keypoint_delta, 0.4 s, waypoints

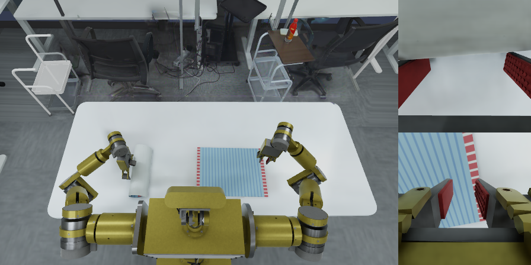R 373 1186 501, 0 100 0, 97 0 -25, 29. L -373 1303 476, -1 99 -12, -3 -12 -99, 83. Camera 1320, 2 87 49, 100 -2 0

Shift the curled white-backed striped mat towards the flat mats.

R500500500494500500503500499 L524500504484503507513498505
